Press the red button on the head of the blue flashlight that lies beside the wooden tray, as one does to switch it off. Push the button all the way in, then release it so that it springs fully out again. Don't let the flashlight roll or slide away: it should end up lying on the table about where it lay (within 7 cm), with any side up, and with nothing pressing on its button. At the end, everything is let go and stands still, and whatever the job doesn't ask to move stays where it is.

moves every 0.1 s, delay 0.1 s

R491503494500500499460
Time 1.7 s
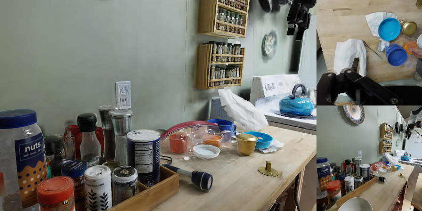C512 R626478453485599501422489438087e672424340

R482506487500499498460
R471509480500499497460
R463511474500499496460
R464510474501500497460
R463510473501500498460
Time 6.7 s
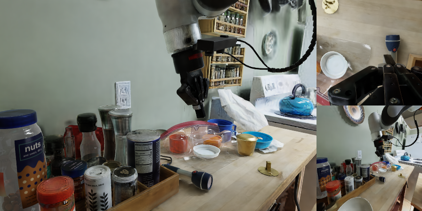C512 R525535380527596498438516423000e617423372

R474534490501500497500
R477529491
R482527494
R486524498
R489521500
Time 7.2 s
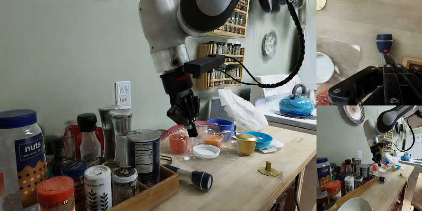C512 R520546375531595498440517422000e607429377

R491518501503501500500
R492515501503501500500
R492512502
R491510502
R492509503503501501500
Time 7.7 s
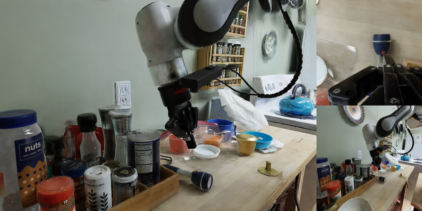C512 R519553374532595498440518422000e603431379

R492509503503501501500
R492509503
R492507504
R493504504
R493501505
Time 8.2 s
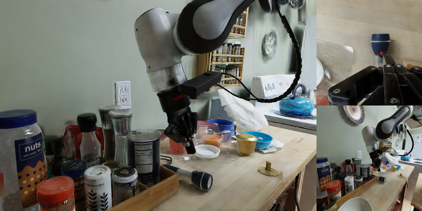C512 R519556374532595498440519422000e602433379

R493500505502501502500
R493499504502501502500
R493499504502501502500
R495499504
R496500502
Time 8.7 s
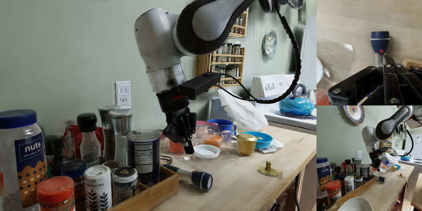C512 R518556374531595498440518423000e601433380

R498500501
hold
hold
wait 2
R503511500
R505519501
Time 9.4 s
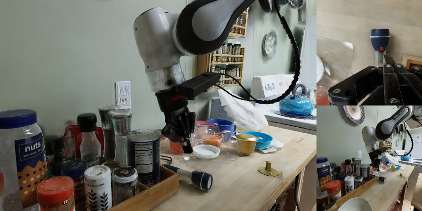C512 R517556375530595499439519423000e601433380

R508524501
R508520501
R509518500
R508514500
R509512500
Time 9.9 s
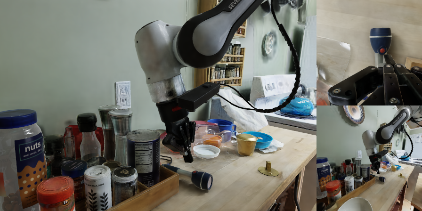C512 R518563375531595499439518423000e599435381

R509511500
R509510500
R508510500
R508509500
R508508500
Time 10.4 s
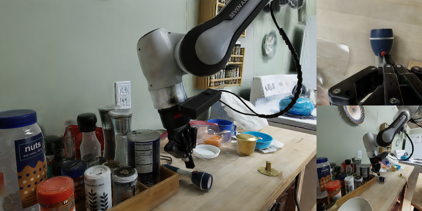C512 R519567375530595499439518423000e598436381

R507505500
R506503500
R506501500
R505500500
R506500500
R506500500
R505500500
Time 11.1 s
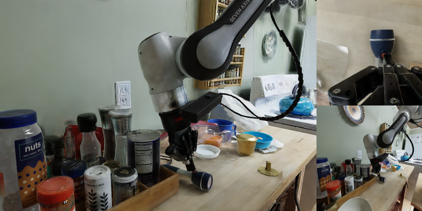C512 R520569375531595499439518423000e597437382

R504499500
R503498501
R502497501
R502497501
R502497501
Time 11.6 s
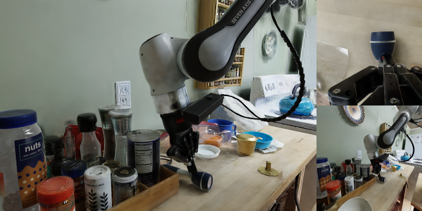C512 R520570375531595499439519423000e597436382

R501497501
hold
hold
hold
hold
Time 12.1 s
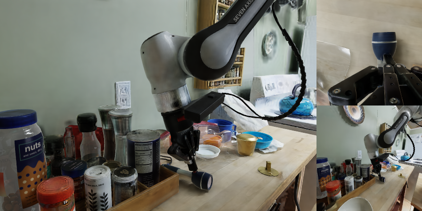C512 R521569375530595500439519423000e598436381

hold
R500502499
R500504499
R501506499
R501507499
R501509499
R501510499
R502512499
R503515499
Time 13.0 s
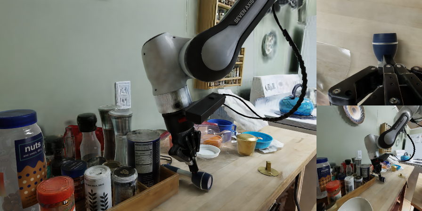C512 R521570375530595499439519423000e598436381

R502515499
R503516499
R504519500
R504519500
R500500500
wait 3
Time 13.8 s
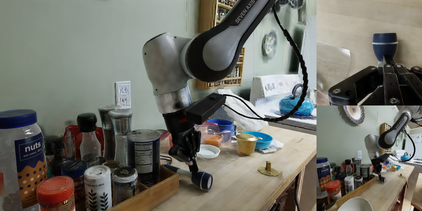C512 R521569376529596500439519423000e599435381

R501497499
R500491499
R499480499
R499469499
R499453499499500499540
R498440497499500499540
R498435494498499499540
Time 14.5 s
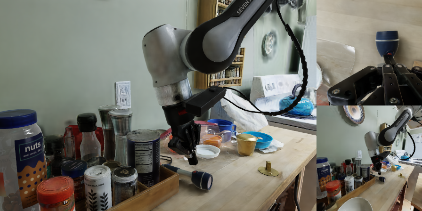C512 R521563377529596501438520424007e601433379

R498434493497499499540
R500447493496499499540
R500460493496498499540
R501476493496498498540
R501487493495498498538
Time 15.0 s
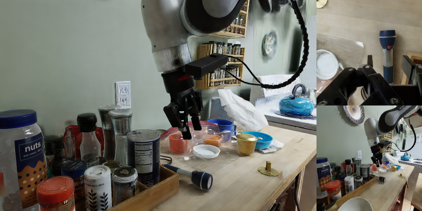C512 R520544377528596503438521425054e609427375

R500493493495499498529
R500495493495499498519
R500495493495499498510
R500495493495499498500
R499495495496499499500
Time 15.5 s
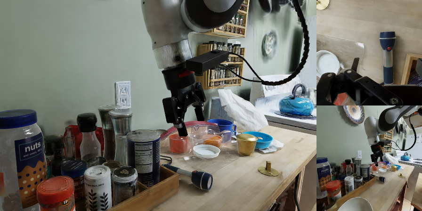C512 R521543376529596502438520424087e610427374

R498497497497499499500
R498499498
hold
R498502499
R499503500
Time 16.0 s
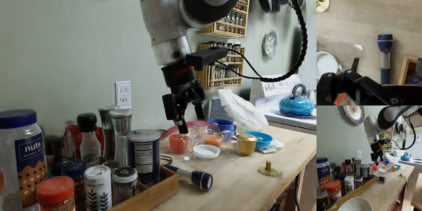C512 R520541375530595499439519423087e610427375

R499503500
R499502500
hold
hold
hold
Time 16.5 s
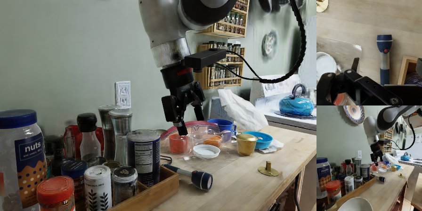C512 R520542375530595499439518423087e609427375

hold
hold
hold
hold
hold
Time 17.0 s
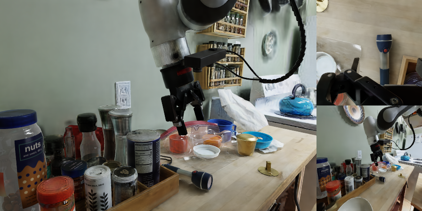C512 R520542375530595499439518423087e609427375

hold
hold
hold
hold
hold
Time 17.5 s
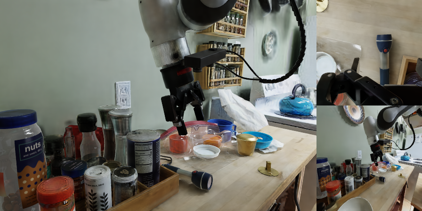C512 R520542375530595499439518423087e609427375

hold
hold
hold
hold
hold
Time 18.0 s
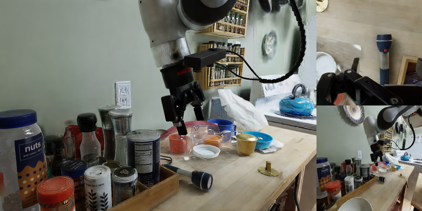C512 R520542375530595499439518423087e609427375

done
